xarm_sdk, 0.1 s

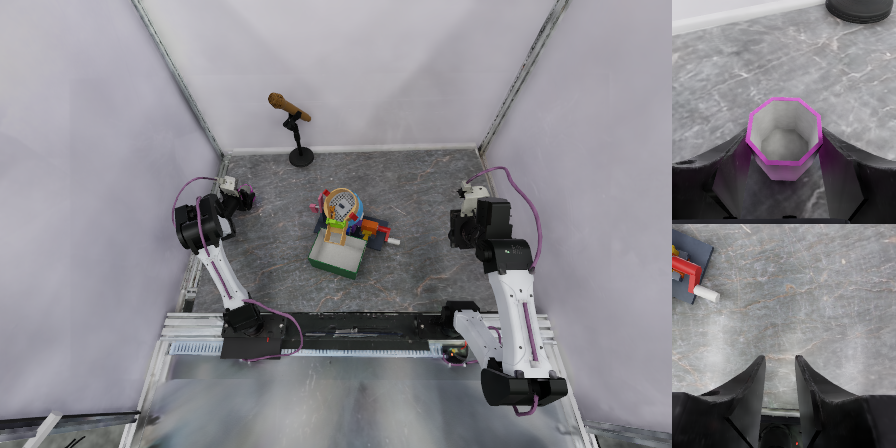R 213 -296 238, 71 5 -70, 8 -100 1, 27. L 509 411 44, 94 -29 -16, -30 -95 -3, 52. Camera -173 0 971, 50 5 -87, 1 -100 -5
right.set_servo_cartesian([212.5, -295.7, 237.9, 179.0, -45.4, 5.2])
right.set_gripper_position(269)
left.set_servo_cartesian([508.6, 411.5, 44.0, -169.3, -80.8, -27.8])
left.set_gripper_position(527)

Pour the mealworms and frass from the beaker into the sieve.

right.set_servo_cartesian([212.7, -296.0, 238.1, 178.9, -45.5, 5.2])
right.set_gripper_position(271)
left.set_servo_cartesian([503.9, 403.3, 40.0, -173.4, -80.6, -25.2])
left.set_gripper_position(121)
